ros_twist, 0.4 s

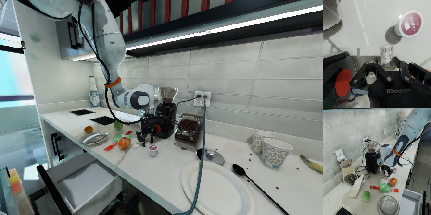R 535 -71 9, -2 -7 -100, -96 27 0, 59. Camera 91 -410 355, 85 48 -21, 50 -86 4

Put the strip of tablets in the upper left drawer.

twist: {linear: {x: 0.001, y: 0.001, z: 0.021}, angular: {x: -0.01, y: -0.01, z: -0.01}}
gripper: {position: 0.030}
